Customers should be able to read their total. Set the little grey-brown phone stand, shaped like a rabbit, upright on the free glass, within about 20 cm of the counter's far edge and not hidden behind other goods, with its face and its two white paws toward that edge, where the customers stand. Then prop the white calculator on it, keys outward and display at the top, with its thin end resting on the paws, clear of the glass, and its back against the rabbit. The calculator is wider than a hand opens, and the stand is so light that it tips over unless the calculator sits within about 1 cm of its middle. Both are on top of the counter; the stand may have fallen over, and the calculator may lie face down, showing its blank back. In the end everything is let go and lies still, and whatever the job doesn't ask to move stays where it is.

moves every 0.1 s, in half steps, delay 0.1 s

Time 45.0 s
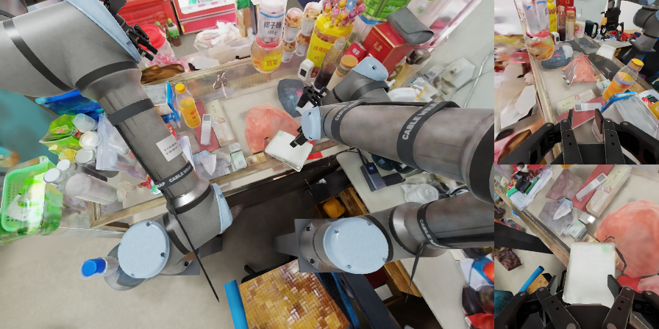C569 R544663337455589488547535581088 L411640417572567481488485402042

R525496471483542520500
R521496476485536516500
R521496473483540517500
R522496472483542517500
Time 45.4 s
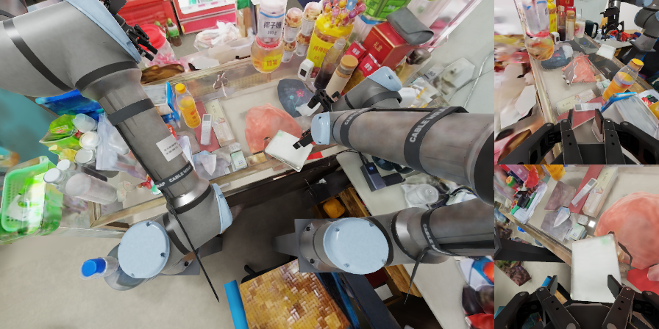C569 R547663335448585490556543571088 L411640417572567481488485402042

R518496476486536514500
R522496474486540517500
R525496471485542519500
R521498476486536517500
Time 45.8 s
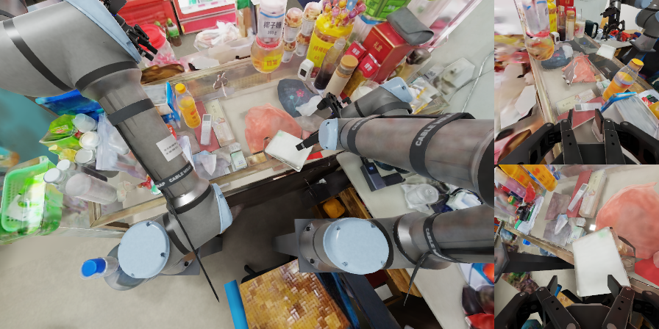C569 R549662331441580494563551558088 L411640417572567481488485402042

R524496473485540519500
R525496471483542520500
R521498476485536516500
R522498474483540517500
